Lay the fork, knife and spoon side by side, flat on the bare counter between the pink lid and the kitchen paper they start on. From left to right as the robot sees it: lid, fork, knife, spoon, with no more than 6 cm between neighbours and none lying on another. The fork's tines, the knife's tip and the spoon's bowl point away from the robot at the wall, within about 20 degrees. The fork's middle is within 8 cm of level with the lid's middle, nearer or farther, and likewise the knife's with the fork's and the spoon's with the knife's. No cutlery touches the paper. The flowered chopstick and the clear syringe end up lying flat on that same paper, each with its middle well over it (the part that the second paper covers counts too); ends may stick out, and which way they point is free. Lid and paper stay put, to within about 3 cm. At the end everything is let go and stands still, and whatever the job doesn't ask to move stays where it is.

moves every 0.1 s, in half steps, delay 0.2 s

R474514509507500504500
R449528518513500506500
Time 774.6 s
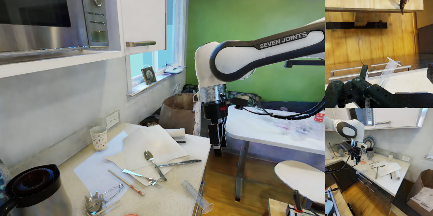C522 R549591375516594470455480413087e637505333

R435538523516500509500
R426546524521502508500
R421550527522502509500
R427544529523502507500
R427544531525502507500
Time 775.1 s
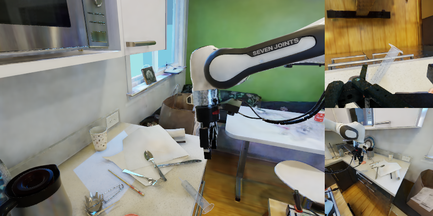C522 R540596378511596476456483412087e634505334

R426542533525504507500
R428540531523504507500
R450528523517502505500
R456522523516502503500
R460516522515502504500
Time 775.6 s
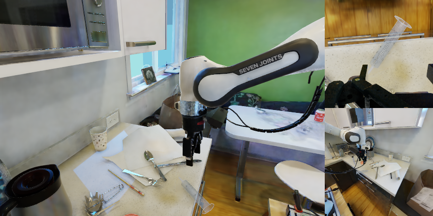C522 R527604382505599488456491411087e626505337

R460514522515502504500
R463512519513502504500
R468510516512504501500
R471508514512504501500
R471506514510502501500
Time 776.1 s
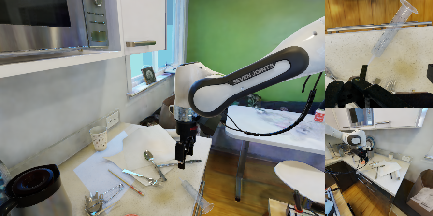C522 R521608385502600493456495410087e623505338

R471506514510502501500
R473506515510502501500
R475504514510502501500
R480502511508502500500
R485498510506502500500
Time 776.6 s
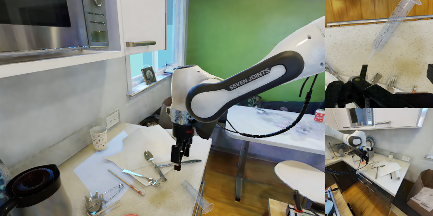C522 R518610386501600497456497410087e620506339

R487496509
R489494509
R489496509
R490496507
R493498504
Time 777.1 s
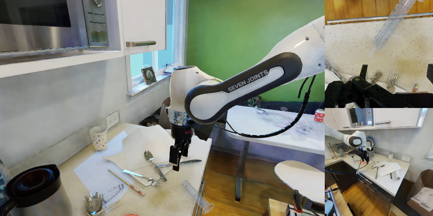C522 R517610387500600498456499410087e619506339

R495500503
hold
hold
hold
hold
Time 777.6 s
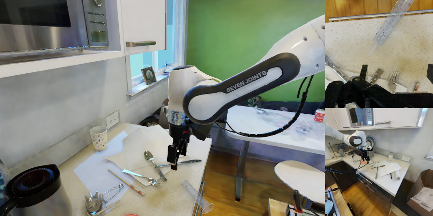C522 R515610387501600500455500411087e618506339

hold
R476510510
R450522521
R433530529
R420540533
R411544535
R411542533
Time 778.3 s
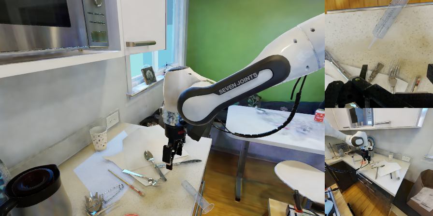C522 R510612390500600501455500411087e613507341

R409540534498502499500
R409536534
R414532531
R433524522
R443520517
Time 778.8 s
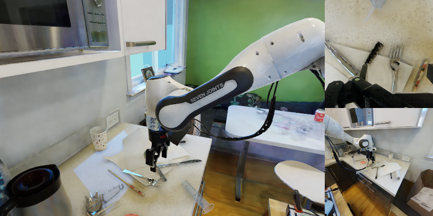C522 R495619396500600501455501411087e599513347

R452516513
R457512511
R464510508
R471508506
R478508504
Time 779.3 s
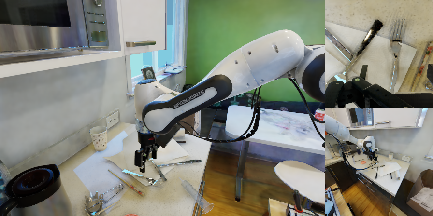C522 R486624400499600502455502411087e589519351

R480506503494502498500
R483504501495502496500
R485504500495502496500
R488502499495502496500
R493502496495502496500
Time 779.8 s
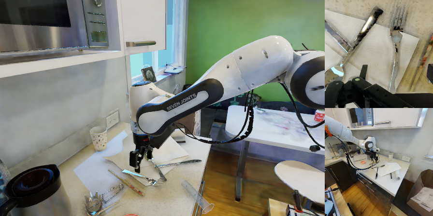C522 R481625402499600502455502411087e586522353

R497500495495502496500
R502498494495502496500
R504496493495500496500
R506496493495500496500
R507496492495500496500
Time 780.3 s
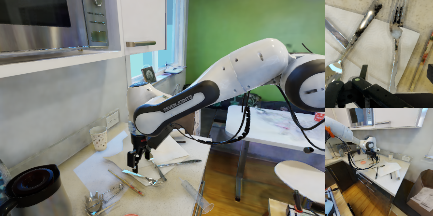C522 R479626403499600502454502411087e584523354

R504496493
R502498494
R499500496
R499500496
hold
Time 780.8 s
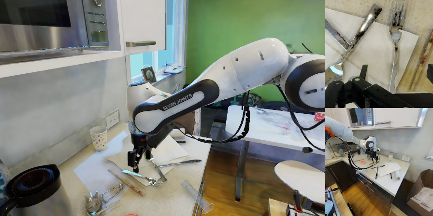C522 R480626402501600502454502411087e584523354

hold
hold
hold
hold
R498518499499498502460
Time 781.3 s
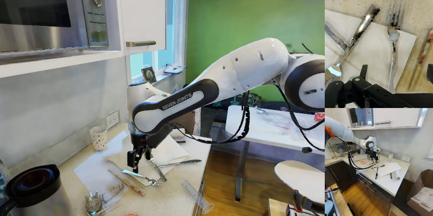C522 R480626402501600500453501412087e583523354

R495534496499498502460
R495544496499498502460
R492540498501498502460
R492536500501498502467
R492530500501498504477
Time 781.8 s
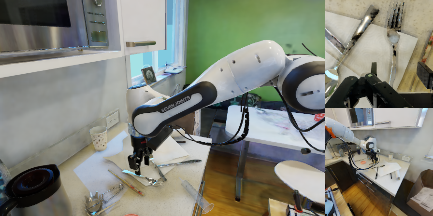C522 R480629401502600499454500411058e582524354

R492524500503498505487
R493522502
R494522500
R496524501
R498522499
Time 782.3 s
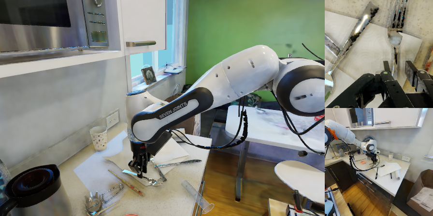C522 R479634401502600499454500411029e580526355

R498518499
R498512499
R498506499
R498504499
hold
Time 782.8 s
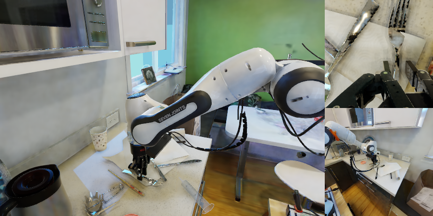C522 R479637401502600499454500411029e579527355

hold
R501504498
R505502497
R505498497
R507494498
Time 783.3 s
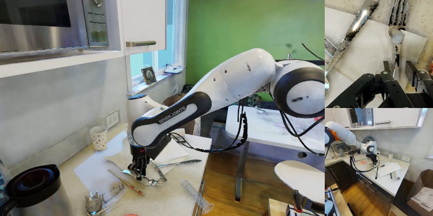C522 R478638401500600500455500411029e579527355

R504492499
R504492499
R504494499
hold
hold
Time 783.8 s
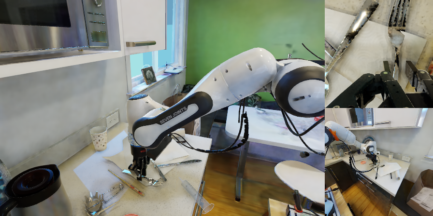C522 R478638401500600500455500411029e580527355

hold
hold
hold
hold
R498502501500500500470
R498502501500500500470
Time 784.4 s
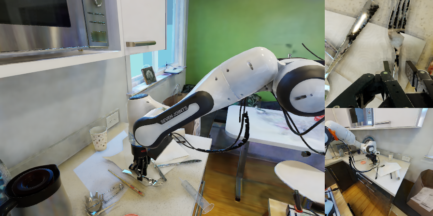C522 R479637401500600500455500411029e580526355

R498502501500500500474
R498502501500500500484
R498502501500500500492
R499502502500500500493
R499502502500500500493
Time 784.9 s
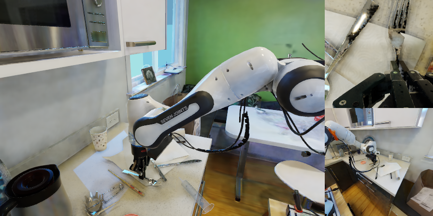C522 R479637401500600500455500411008e581526355

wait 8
R498472501
R498442501
R499434502500484500493
R505432497499468498493
R510442495499456496493
R513452491499450496493
R514458489499448496493
R514462487501446496493
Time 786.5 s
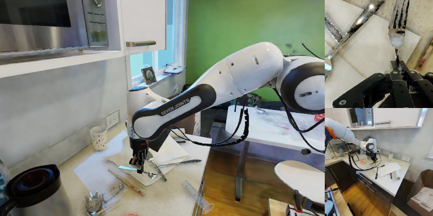C522 R478630401498600500469499405008e582525354

R515462484501446496493
R518464480501446496493
R521466477501446496493
R524468476501446496493
R528472475501446496493
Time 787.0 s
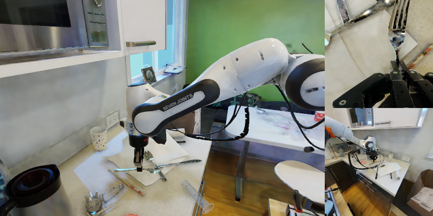C522 R477625399498600500503500400008e584523354

R529474473502446494493
R531476472502446494493
R531478472501446496493
R531480472501446496493
R531480473501446496493
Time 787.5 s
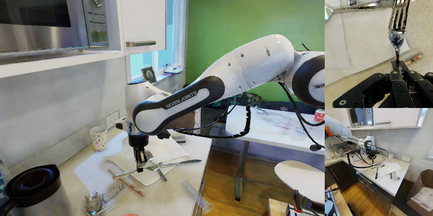C522 R478623394499600499537500407008e586521353

R531482473503444497493
R529482473503444497493
R529484471503446497493
R529484473502446499493
R529486473502446499493
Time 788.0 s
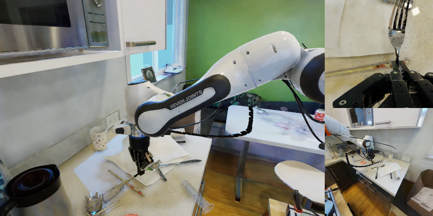C522 R480622389499600499567500426008e588520352

R528486475502446499493
R526486476502446499493
R524486476504446501493
R524486476504446501493
R522486475504446501493
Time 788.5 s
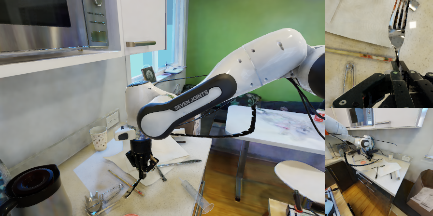C522 R482622385500600498587499450008e590518351

R521486477504446501493
R519488478504446501493
R519488478503446503493
R519488478503446503493
R521488479503446503493
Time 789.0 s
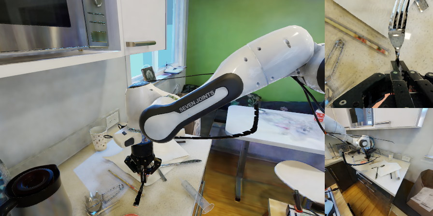C522 R484622380501600498599499483008e592517350

R521488477503444503493
R521488477504444501493
R519488476504446501493
R519488478503446503493
R519490478503446503493
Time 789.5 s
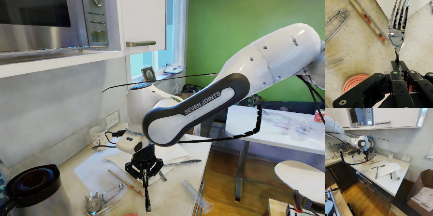C522 R485622374501600498597499522008e594515348

R520490481503446503493
R521490479503446503493
R519492478503446503493
R519492478503446503493
R519492478503446503493
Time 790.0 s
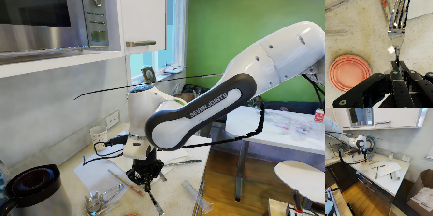C522 R487622369501600498584500555008e596514347

R519494478503446503493
R518496480504446501493
R518498480504446501493
R518500482503446503493
R517504484503446503493
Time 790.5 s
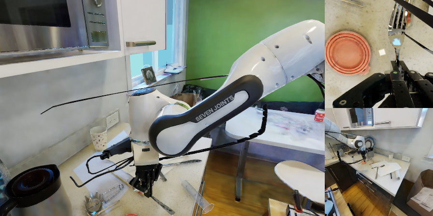C522 R488623364501600498560501580008e598513346

R515508490503446503493
R514512496503446503493e531516615
R508528500501458502493e520526625
R499540502499468504493e509534626
R492532500494480505493e507536612
